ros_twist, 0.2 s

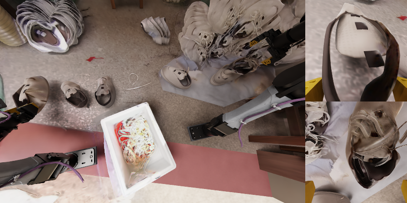R 327 -643 316, 25 -19 -95, -91 -38 -16, 92. L 295 560 132, 87 -6 -49, 5 -98 19, 70. Camera 52 11 669, 29 -15 -95, -20 -98 10

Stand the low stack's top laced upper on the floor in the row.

right_twist: {linear: {x: 0.002, y: 0.002, z: 0.003}, angular: {x: 0.01, y: -0.02, z: 0.03}}
right_gripper: {position: 0.093}
left_twist: {linear: {x: -0.002, y: 0.003, z: -0.160}, angular: {x: -0.01, y: 0.00, z: -0.02}}
left_gripper: {position: 0.064}
